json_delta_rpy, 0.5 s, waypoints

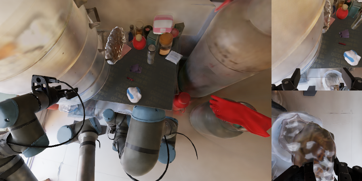R 75 56 474, -30 -2 -95, -95 7 30, 40. L 261 229 954, 50 0 -87, 0 -100 0, 88. Camera 157 -179 1573, 22 11 -97, 16 -98 -8

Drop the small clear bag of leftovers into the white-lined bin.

{"right": {"position": {"x": 27.7, "y": -3.6, "z": -137.6}, "rotation": {"roll": -0.5, "pitch": -14.8, "yaw": -21.3}, "grip": 0.00}}
